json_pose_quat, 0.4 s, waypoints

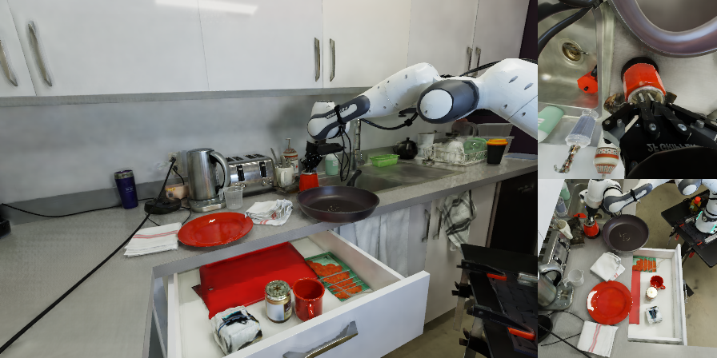R 779 -343 106, 28 -12 -95, 41 91 0, 12. Camera 359 699 381, 51 -82 -25, -86 -51 -7
{"arm": {"position": [0.779, -0.343, 0.106], "rotation": [0.153, 0.207, 0.966, -0.032], "gripper": 0.012}}

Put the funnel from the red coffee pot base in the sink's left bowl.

{"arm": {"position": [0.776, -0.342, 0.108], "rotation": [0.153, 0.204, 0.966, -0.031], "gripper": 0.055}}
